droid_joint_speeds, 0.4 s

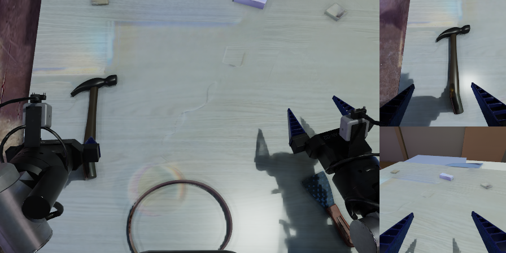R joints 4 -37 -30 -137 -60 56 -95, 439 -312 192, 93 27 -25, 28 -96 1, 103. L joints -43 62 -14 -147 54 109 20, 375 208 149, 63 -1 -77, 3 -100 3, 103. Camera 146 -5 902, 33 -6 -94, -1 -100 6

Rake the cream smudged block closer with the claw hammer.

[0.00, 0.00, 0.00, 0.00, 0.00, 0.00, 0.00, 0.00, -0.84, 0.03, -0.87, 0.11, 0.38, -0.01, -0.86, 0.00]
